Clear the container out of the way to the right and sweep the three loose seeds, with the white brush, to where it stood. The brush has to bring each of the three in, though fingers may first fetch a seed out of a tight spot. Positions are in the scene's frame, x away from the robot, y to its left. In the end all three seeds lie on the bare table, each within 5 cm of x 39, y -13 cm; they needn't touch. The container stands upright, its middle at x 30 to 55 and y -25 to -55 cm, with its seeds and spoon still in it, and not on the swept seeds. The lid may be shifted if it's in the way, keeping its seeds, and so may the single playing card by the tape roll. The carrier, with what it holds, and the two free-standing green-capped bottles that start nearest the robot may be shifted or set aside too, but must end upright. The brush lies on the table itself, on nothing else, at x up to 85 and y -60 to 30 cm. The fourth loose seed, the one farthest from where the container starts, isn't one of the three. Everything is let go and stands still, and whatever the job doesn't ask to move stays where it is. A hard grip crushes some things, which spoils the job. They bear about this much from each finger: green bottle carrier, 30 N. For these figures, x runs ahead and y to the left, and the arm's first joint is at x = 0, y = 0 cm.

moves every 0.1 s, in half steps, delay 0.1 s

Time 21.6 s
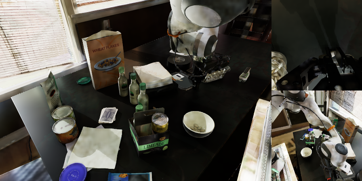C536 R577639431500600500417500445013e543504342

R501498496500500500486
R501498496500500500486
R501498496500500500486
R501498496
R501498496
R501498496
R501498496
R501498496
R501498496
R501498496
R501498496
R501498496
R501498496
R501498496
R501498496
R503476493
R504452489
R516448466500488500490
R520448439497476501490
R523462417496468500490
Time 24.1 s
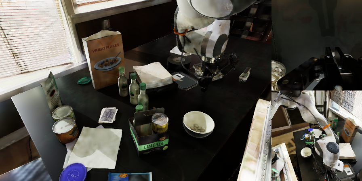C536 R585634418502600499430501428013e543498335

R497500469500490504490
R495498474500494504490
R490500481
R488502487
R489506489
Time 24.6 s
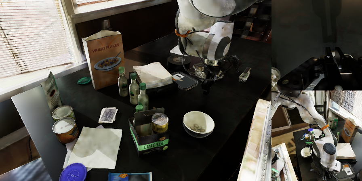C536 R586636416502600499434501425013e543498334

R491508490
R494508493
R497504497
hold
hold
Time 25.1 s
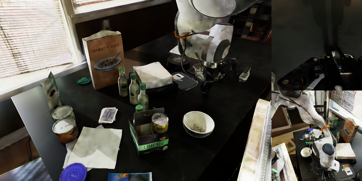C536 R585638414501600499434500425013e543498334

R497496501
R496496500
R496496500
R496498499
R494498498
R494498498
R496496499
R496496499
hold
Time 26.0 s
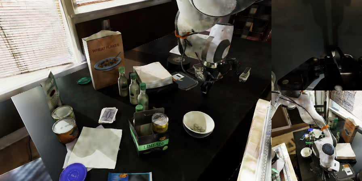C536 R585638415500600500434500425013e543498335

hold
hold
R503500497
R503500497
R503500497
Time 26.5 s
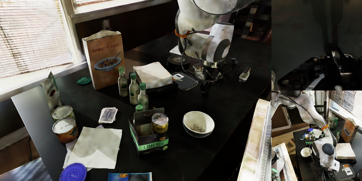C536 R584638415500600500433500425013e543497335

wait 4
R500502500
R500504500
R500506500
R500506500
R501506503500500500518
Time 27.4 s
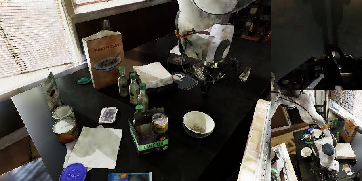C536 R584638414500600499434499425013e543497335

R501504503500500500518
R502504505500500500518
R502504505500500500510
R502504505
R500504504
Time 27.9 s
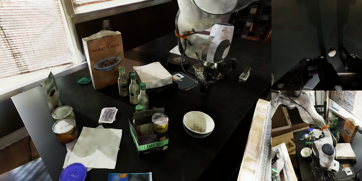C536 R585638414500600499434499425031e543497335

R500504504
R499504504
R499502504
R499502504
hold
R494474498
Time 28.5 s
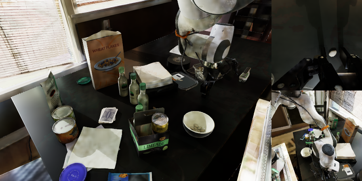C536 R584638414500600499434499425031e543497335

R490448492
R467436474501484503500
R447432450501470507500
R452448444499474508500
R448460431497470507500
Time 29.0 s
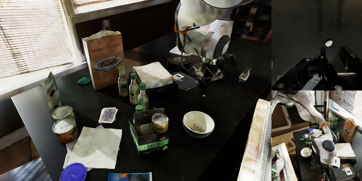C536 R578632413498600501442500419031e544493330

R447468429499466508500
R453472436499468508500
R445470433499464508500
R440470430500462511500
R447472438501466509500
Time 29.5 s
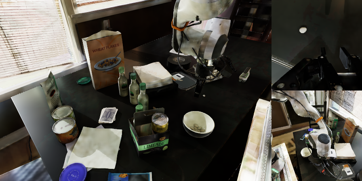C536 R568629404494600500461497408031e547486321

R443470434502466512500
R440470430502464512500
R447472438500468511500
R445472434500466511500
R442472431502464512500
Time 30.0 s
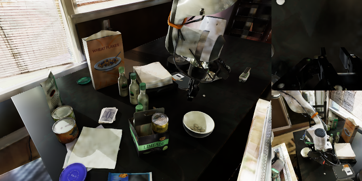C536 R556627394489599498483497401031e551480313

R449474439502468512500
R445474434502466512500
R442474431500464511500
R451476439500468511500
R449478434500466511500
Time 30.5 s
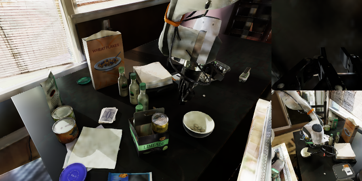C536 R543624385484599496507497400031e556475308

R447480429500464511500
R453482434500468511500
R455490426500466511500
R462498424501468509500
R469502427501470509500
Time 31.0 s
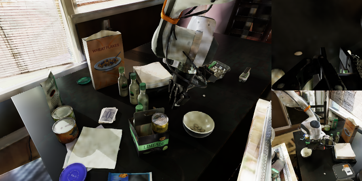C536 R533622375479598493529499404031e559473304

R482508432500480504500
R494512441499490502500
R501512451
R504512458
R507510466
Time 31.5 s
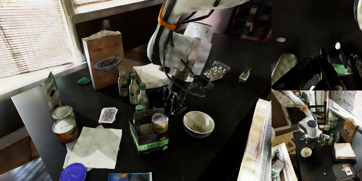C536 R528625366478597491536500407031e560473301

R508508469
R509508471
R509510471
R509510471
R511508478
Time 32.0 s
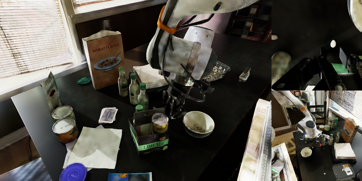C536 R527627362477597490536499407031e560473300

R513506484
R515504491
R516502493
R516502493
R514502493
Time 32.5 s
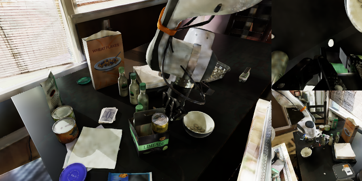C536 R527627361477597490536499407031e560473299

R512502492
R509500495
R504500500
hold
R500498506
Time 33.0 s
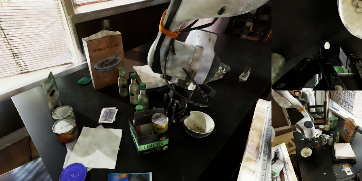C536 R529627360479597491537499407031e560473298

R499498504
hold
hold
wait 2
R491514496
R483530495
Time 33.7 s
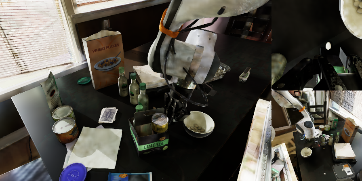C536 R529627360478597492536500407031e559474297

R477540493
R474548494
R479542498
R480538501
R480534501
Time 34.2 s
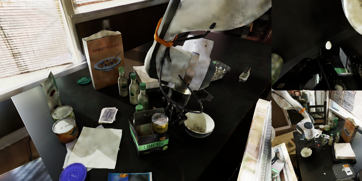C536 R526632359478597492537501407031e556478295

R481528499
R485528500
R489526500
R491526501
R493526501
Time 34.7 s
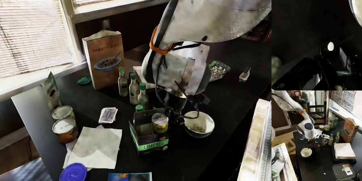C536 R525635359479597492536501407031e554482293

R494524500
R494522500
R494522500
R492520499
R492518499
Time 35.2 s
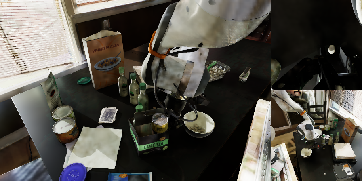C536 R525637359479597493536501407031e552484293

R494516500
R494514500
R494512498
R494510500
R496506500
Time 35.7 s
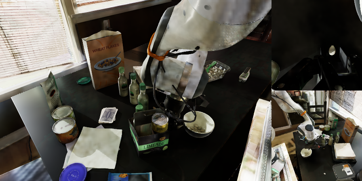C536 R524639359478597491536500407031e551485294

R497504501
R498504499
R498504499
R498504499
R498502499
R498498499
R498498499500498500468
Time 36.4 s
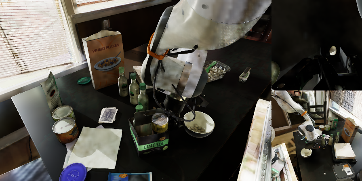C536 R524639359478597491536499407031e551485295

R498498499500498500468
R498498499500500500471
R503494499500500500481
R503494497501500498488
R503494497501500498488
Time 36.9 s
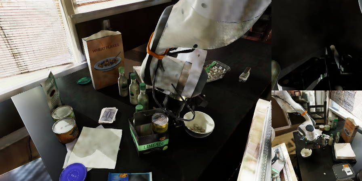C536 R524638359478597491537500407012e551484295

R503494497501500498488
R503494497
R503494497
R503494497
R503494497
R503494497
R503494497
R503494497
R503494497
R503494497
R503494497
R503496497
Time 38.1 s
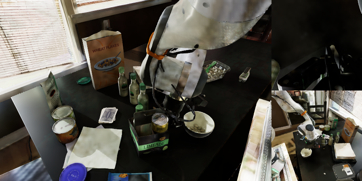C536 R524638359478597491537500407012e551484294

R503496499
hold
hold
hold
hold
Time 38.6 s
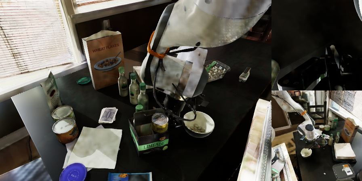C536 R524637359478597491536500407012e552483295

hold
R510482506
R521460513
R522456526499510497490
R518458535499520497490
R508472549499532493490
R503486562498540488490
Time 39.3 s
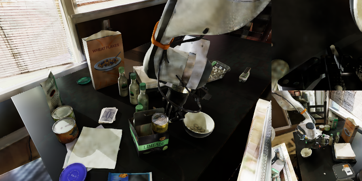C536 R528631364481598493529499404012e554480296

R499498573499546487490
R493504581499548487490
R491510591502548486490
R492514596502548484490
R493518598503548482490
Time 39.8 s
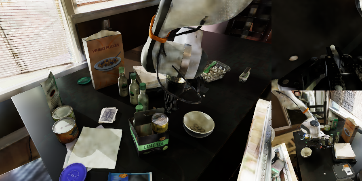C536 R528629376487599497499497400012e553480300

R494522595501548481490
R494524569500534485490
R495526561499532487490
R497526555499530487490
R497524550498526488490
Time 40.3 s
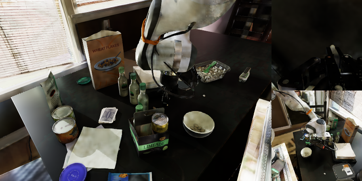C536 R528629388495600501474499403012e548486303

R497530546497520490490
R498536538497516492490
R499536530497512492490
R498540521496508494490
R497542514496504494490
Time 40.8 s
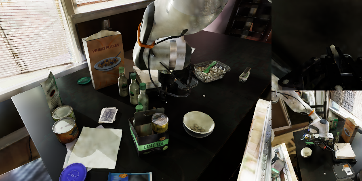C536 R528630394498600502464501407012e545490304

R497544507495502496490
R498546506495500496490
R496546505
R496540505
R494534504
